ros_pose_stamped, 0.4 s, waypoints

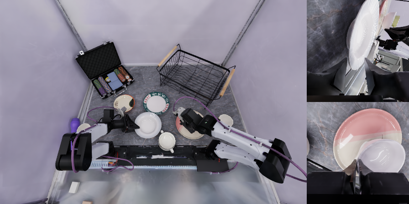R 154 -183 67, 41 15 -90, 70 -69 20, 6. L 152 151 43, 24 -84 -49, 8 -48 87, 39. Camera -110 15 851, 49 3 -87, 1 -100 -3
right_pose: {position: {x: 0.1543, y: -0.1830, z: 0.0665}, orientation: {x: 0.891, y: 0.393, z: 0.225, w: 0.013}}
right_gripper: {position: 0.0056}
left_pose: {position: {x: 0.1520, y: 0.1510, z: 0.0433}, orientation: {x: 0.857, y: 0.095, z: 0.085, w: 0.500}}
left_gripper: {position: 0.0389}

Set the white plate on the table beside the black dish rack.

right_pose: {position: {x: 0.1530, y: -0.1757, z: 0.0495}, orientation: {x: 0.884, y: 0.409, z: 0.229, w: -0.004}}
right_gripper: {position: 0.0000}
left_pose: {position: {x: 0.1668, y: 0.1531, z: 0.0399}, orientation: {x: 0.862, y: 0.100, z: 0.116, w: 0.484}}
left_gripper: {position: 0.0392}
